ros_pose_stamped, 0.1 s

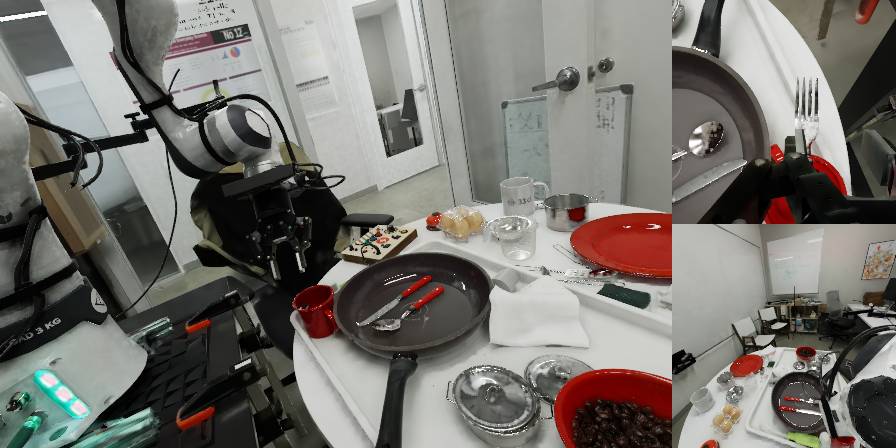R 316 99 177, -19 -55 -81, -93 37 -3, 46. Camera 241 -483 450, 30 89 -34, 87 -40 -28
pose: {position: {x: 0.3157, y: 0.0994, z: 0.1770}, orientation: {x: 0.529, y: -0.791, z: 0.185, w: 0.245}}
gripper: {position: 0.0464}

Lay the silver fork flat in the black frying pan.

pose: {position: {x: 0.3157, y: 0.0953, z: 0.1588}, orientation: {x: 0.555, y: -0.771, z: 0.185, w: 0.251}}
gripper: {position: 0.0462}
